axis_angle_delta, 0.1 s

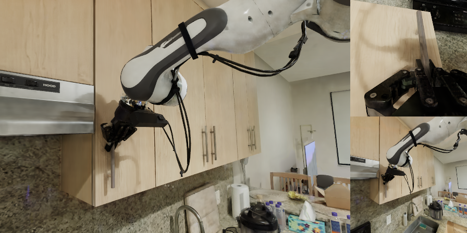R 623 168 767, 59 17 -79, -28 96 0, 13. Camera 18 420 807, 74 -66 8, -66 -75 -4

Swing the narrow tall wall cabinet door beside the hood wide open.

position: -4.8 -2.0 -0.1; rotation: 0.00 -0.01 1.00 10.4; gripper: 0.0
